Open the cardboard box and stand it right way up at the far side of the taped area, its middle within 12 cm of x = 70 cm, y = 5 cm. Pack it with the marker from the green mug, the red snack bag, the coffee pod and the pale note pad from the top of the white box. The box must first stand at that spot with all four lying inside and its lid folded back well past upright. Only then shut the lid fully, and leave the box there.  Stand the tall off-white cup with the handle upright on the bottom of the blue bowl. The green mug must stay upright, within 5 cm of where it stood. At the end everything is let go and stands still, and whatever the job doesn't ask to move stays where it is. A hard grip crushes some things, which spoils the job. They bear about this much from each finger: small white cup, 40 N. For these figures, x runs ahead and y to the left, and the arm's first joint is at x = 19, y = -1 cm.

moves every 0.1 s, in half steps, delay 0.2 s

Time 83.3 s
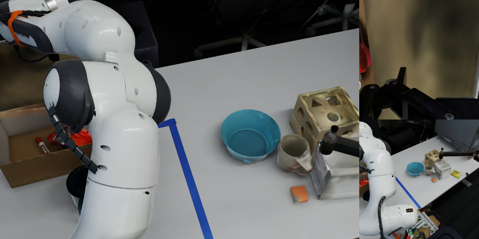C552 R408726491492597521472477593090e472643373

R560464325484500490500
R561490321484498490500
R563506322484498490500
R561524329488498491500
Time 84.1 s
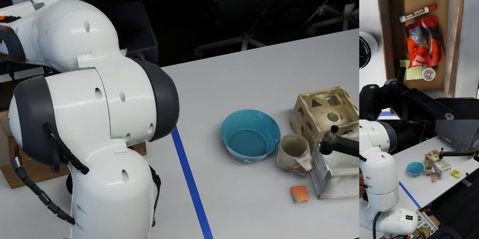C552 R420719445496600502472497596090e474616342

R542608407503498495500
R533618430505498497500
R523622446504498499500
R513606470
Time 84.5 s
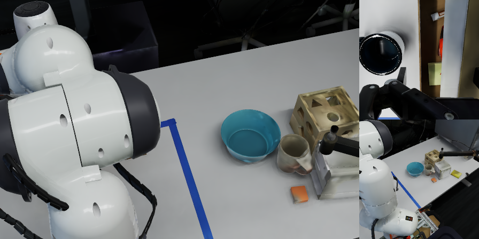C552 R427734427499600498472502596090e469612332

R503592488504498501500
R489570504505498503500
R479556511505498505500
R474542516507498506500
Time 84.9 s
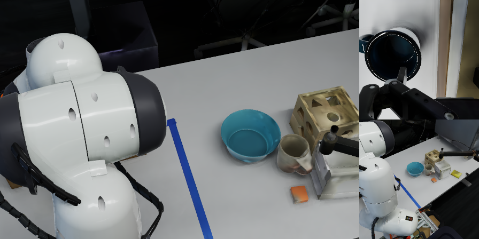C552 R432749419502600497472503596090e471613334

R472532516507498504500e508516537
R473526518507498504500e503514530
R474522516507498504500
R475518519507498504500
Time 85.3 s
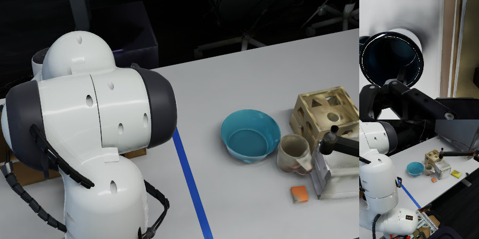C552 R433755418501600496472504596090e474615340

R475518519507498504500
R477516519507498504500
R477516517507498504500
R477514517505498503500
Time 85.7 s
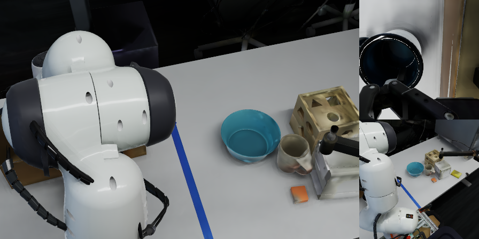C552 R432757419502600497472503596090e474615341

R476514515505498503500
R476514515505498505500
R476514515505498505500
R476514515505498505500
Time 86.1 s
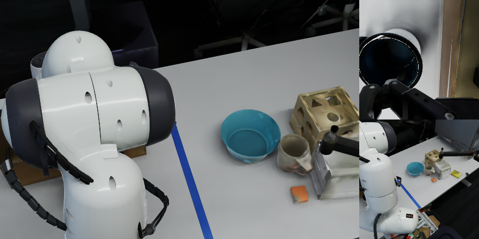C552 R432757419502600497472503596090e473615341

R476514515505498505500
R495468519505500505460
R513424522505500503460
R565422528504502499460
R614432529504504491462
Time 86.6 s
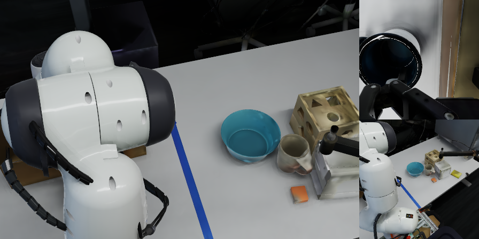C552 R432756419501600497473503596083e473615340

R645456528503504488472
R655478524501506488481
R657492523498506489490
R657496524499504487500
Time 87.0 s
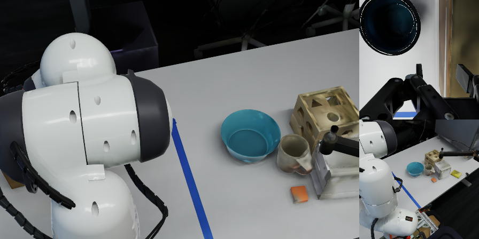C552 R450747424504600498477503597047e473612333

R658496527499504485500
R657496533499504485500
R656496537499504485500
R655498541499502487500
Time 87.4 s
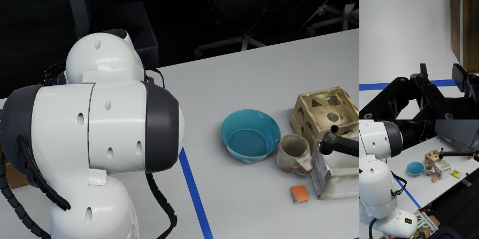C552 R476747425510599496484505599041e477612332

R654502544498502489500
R655506547498504489500
R657508549498504489500
R659510550498504489500e561534553
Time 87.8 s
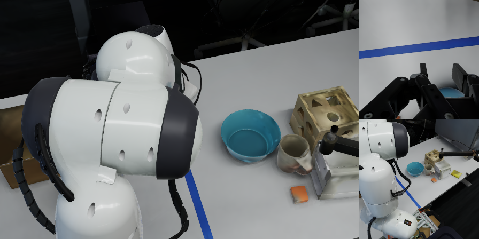C552 R501746427517598495490507599041e482613333

R658512552496504489500e561538555
R658512552496502489500
R658512554497502487500
R657512556497502487500
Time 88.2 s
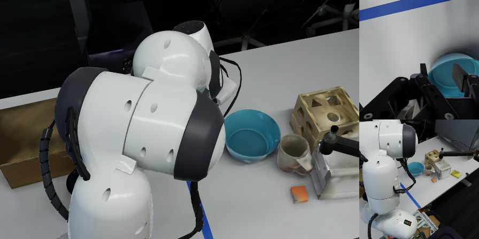C552 R527745430522597493497508600041e490616338

R662514554495504486500
R664516555495504486500
R668516556497504487500
R672518557497504487500
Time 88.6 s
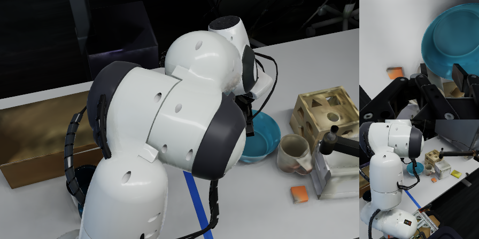C552 R552745434528596490503509600041e498621343

R622518547496500491500
R570520541497498493500e531548542
R529518535499494496500e513532532
R507512530499494498500
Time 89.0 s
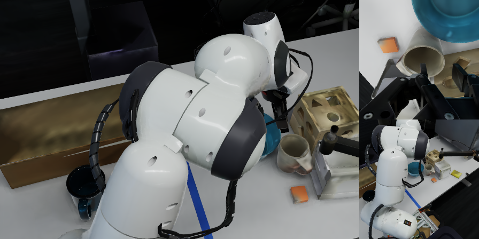C552 R574745437532594488509510599041e506628349

R499508529499492498500
R498508524499494498500
R500510518
R504508511
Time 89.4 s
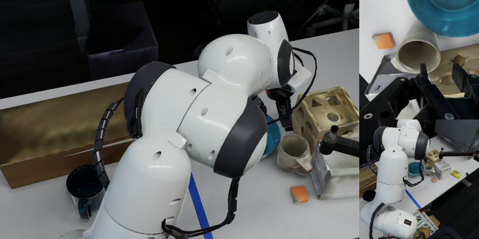C552 R576746439533594488508510599041e507630351

R505506503
R506502499
R505498497
hold
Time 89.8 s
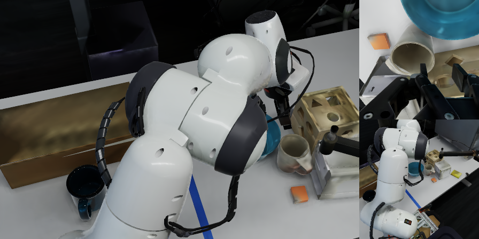C552 R576747441533593488506511599041e507632353

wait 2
R497498497
R497498497
R497498497
R497498497
R497498497
R497498497
R497498497
R497498497
R497498497
R497498497
R497498497
R508530494
R519564488
R529586488
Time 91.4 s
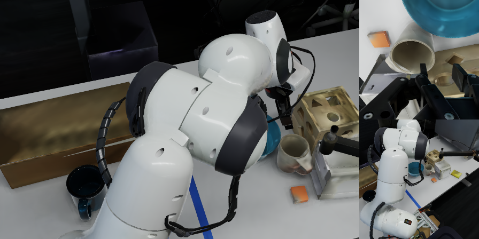C552 R576747441534593487506511599041e508632353

R538602495
R538594503506500501500
R533580510508500502500
R527552517508502500500
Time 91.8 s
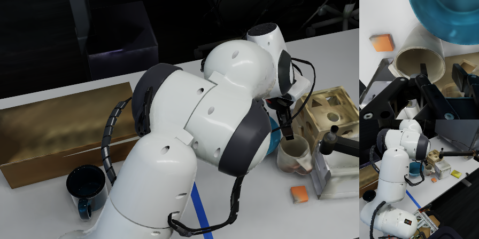C552 R578756437534593485506514599041e510635355

R524530522509502498500
R519516523509502498500
R517512523509502498500
R517514523507502497460
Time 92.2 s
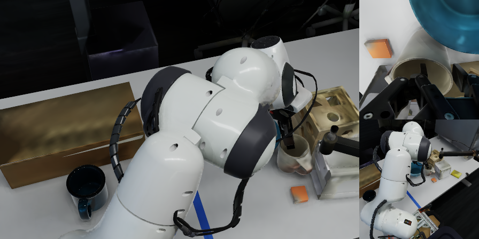C552 R580763436533593485505514599041e512638356

R518516521506500499460
R514516518506500499462
R512514511504500499471
R508510508502500499480
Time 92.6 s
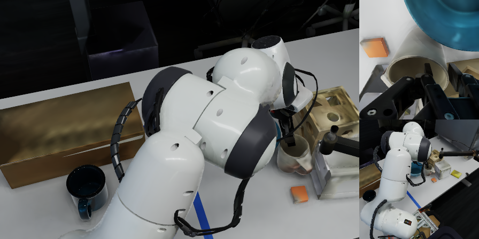C552 R581763437533593487506512599025e512639356

R507506506502500500489
R505506505502500500494
R503506503502500500494
R503506503500500500494
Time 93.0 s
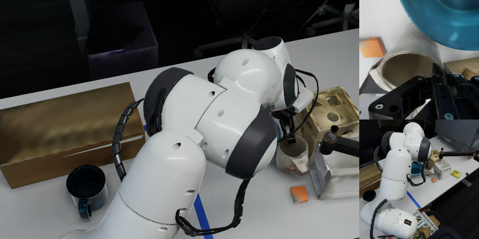C552 R582764438534593488506511599007e513640357

R501506502
R501506502
R500506500
R500464498
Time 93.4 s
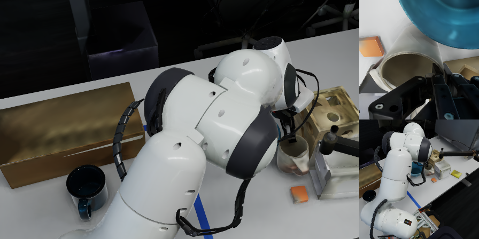C552 R582764439534593488506511599007e513640357

R500422498
R503382497
R498348489
R473342494
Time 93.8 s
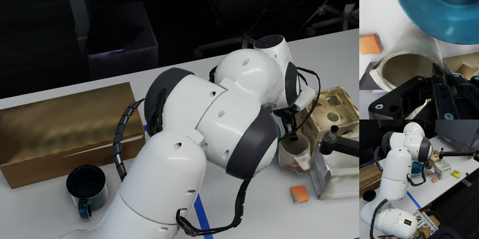C552 R584761440535593489506509599007e513639356

R448350502494500507494
R408400526494498507494
R378448545494498507494
R361484558494498507494
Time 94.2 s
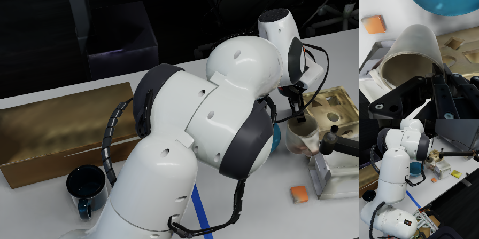C552 R584742443536593490507508599007e509633353

R355500565494502507494
R373522559495504505494
R393542553495504505494e468528548
R433566530495504505494e483536545
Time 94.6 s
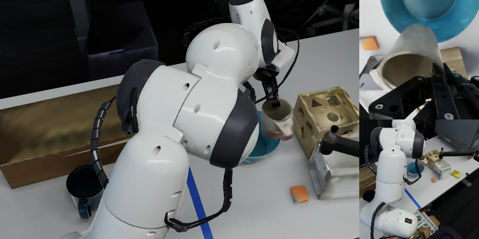C552 R565740453535593491504508600007e504632356

R467584511495504503494
R489578502495504503494
R500566500
R501544502
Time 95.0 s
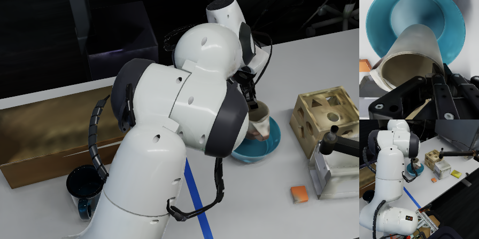C552 R554752458534593489505510599007e502637362

R499528506
R497512505
R495502505
R497494505
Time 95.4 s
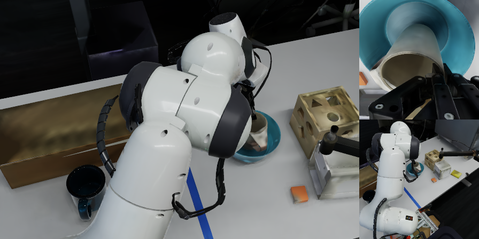C552 R555763457532594488506511599007e504642365

R495496503
R495496503
R495496503
R495494503500500498530
R495494503500500498530
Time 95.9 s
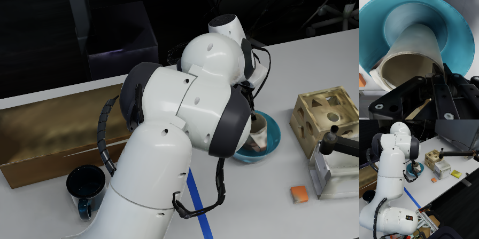C552 R555763458532594488506511599007e504643366

R496494501500500498529
R498494500500500498520
R498492500500500500511
R500492498
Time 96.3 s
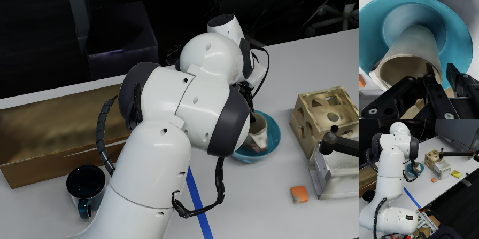C552 R554763458533594488506511599029e503643366

R501494496
R501494496
R499496496
R499496496
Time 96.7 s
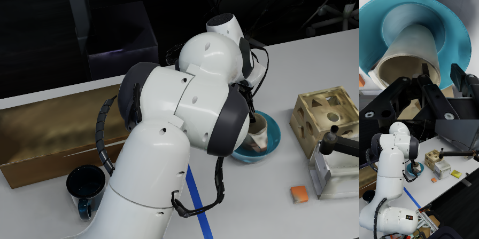C552 R555763459533593488506510599036e503643366

R499496496
R499496496
R497496495
R497496495
R497498495
R497500493
R497502493
R496502493
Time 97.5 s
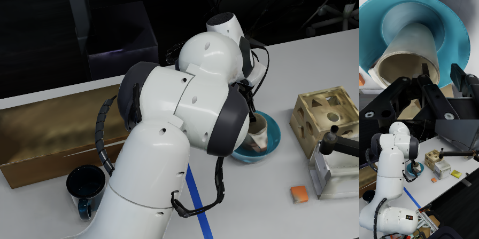C552 R555762459534593489506510599036e503643366

R495500495
R495500497
R496498499
hold
hold
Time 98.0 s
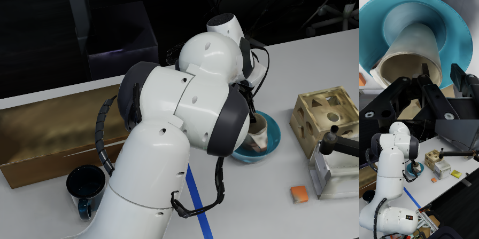C552 R555763458534593488506511599036e503643366

hold
hold
hold
hold
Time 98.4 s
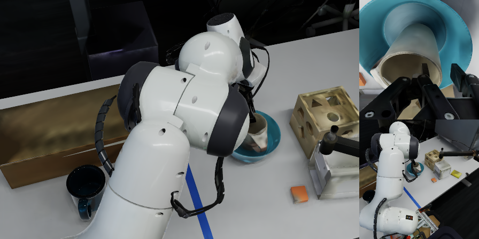C552 R555763458533594488506511599036e503642366

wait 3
R502464500
R500428500
R502394500
R501376502
R500372500
R500376500
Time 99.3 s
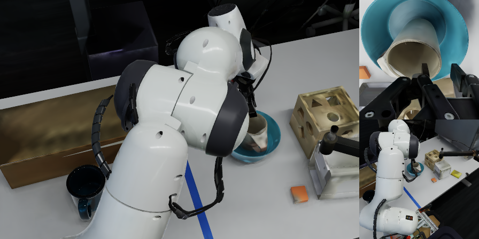C552 R554753458533594488506511599036e502639363

R501418502
R503456503
R505490505
R505508505
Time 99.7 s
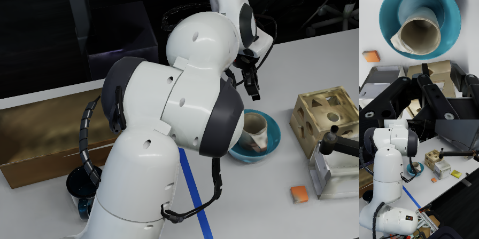C552 R554735458533594488506511599036e499632358

R504510507
R504510507
R504508507
R504506509
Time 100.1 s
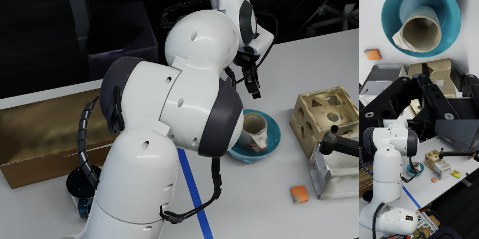C552 R554734457533594488506511599036e498631357

R506504510
R505500512
R504500509
R503500507
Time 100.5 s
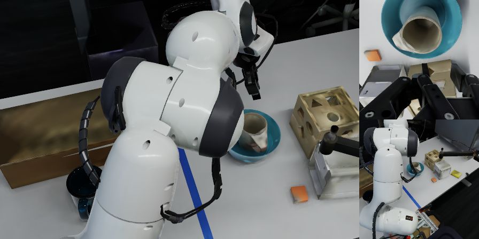C552 R554735457533594487506511599036e499632358

hold
hold
hold
hold
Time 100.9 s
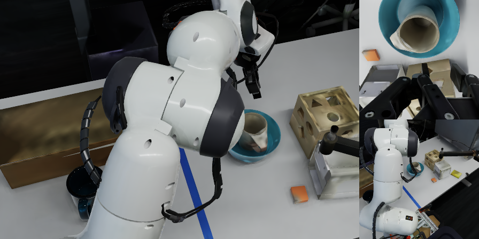C552 R555735458533594488506511599036e499632358

hold
hold
hold
hold
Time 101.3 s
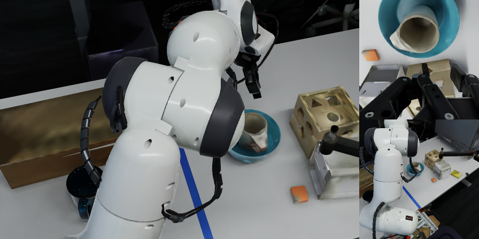C552 R555735458533594488506511599036e499632358

hold
hold
hold
hold
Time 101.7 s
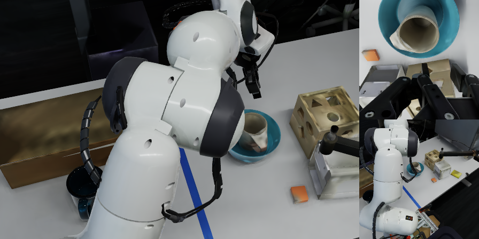C552 R555735458533594488506511599036e499632358

hold
hold
hold
hold
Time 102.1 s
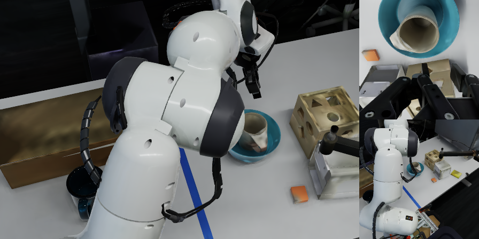C552 R555735458533594488506511599036e499632358

done
